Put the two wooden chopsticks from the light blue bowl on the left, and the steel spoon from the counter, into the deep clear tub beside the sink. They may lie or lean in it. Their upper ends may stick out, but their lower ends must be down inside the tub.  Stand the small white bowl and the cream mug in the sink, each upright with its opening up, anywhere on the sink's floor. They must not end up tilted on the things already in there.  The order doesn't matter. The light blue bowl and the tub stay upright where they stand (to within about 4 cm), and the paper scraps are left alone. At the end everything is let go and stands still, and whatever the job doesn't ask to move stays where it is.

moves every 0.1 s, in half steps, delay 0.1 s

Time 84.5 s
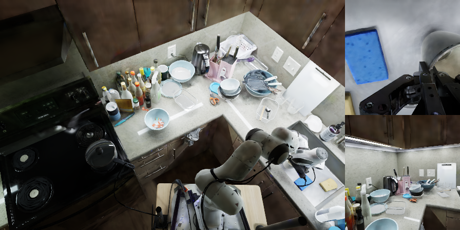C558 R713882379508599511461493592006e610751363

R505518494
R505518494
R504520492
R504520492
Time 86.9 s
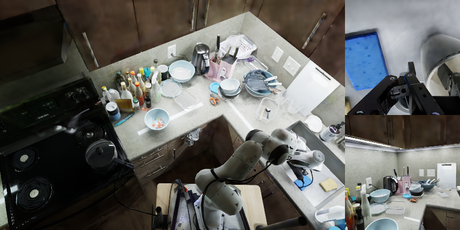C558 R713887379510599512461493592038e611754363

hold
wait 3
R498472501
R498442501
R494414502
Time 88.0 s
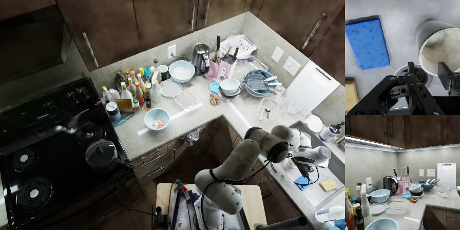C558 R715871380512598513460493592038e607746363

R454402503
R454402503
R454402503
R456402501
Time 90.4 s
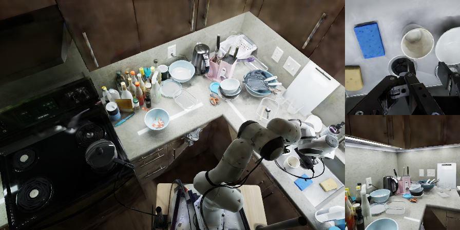C558 R706842382510599512461493592038e593725359

hold
hold
hold
hold
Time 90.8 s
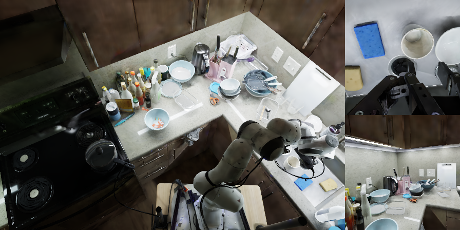C558 R706842382510599512461493592038e593725359

hold
hold
hold
hold
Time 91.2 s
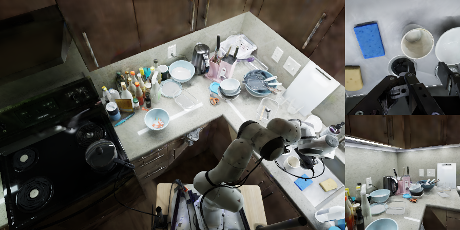C558 R706842382510599512461493592038e593725359

done
